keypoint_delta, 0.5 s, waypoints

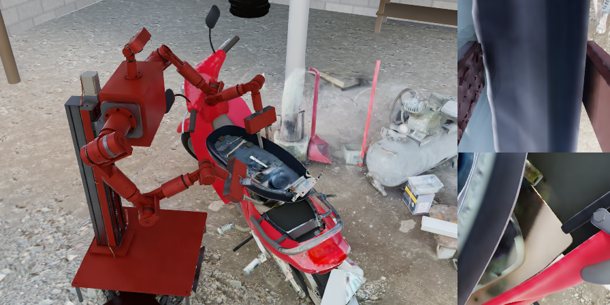R 115 1208 1466, 69 67 26, -14 48 -87, 82. L 178 1201 1832, 20 98 -9, 78 -10 62, 39. Camera 1937, 0 56 83, 100 0 0

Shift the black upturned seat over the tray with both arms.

R439512622539480462463526520 L500500500469504476531496524
